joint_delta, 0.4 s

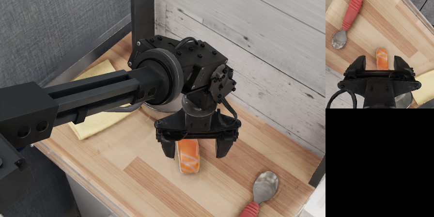R joints -3 5 25 2 59 -47, 286 -14 74, 1 -1 -100, -66 75 -2, 56. Camera 33 -183 591, 43 38 -82, 66 -75 0

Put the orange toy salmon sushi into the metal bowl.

R541533476498495534501
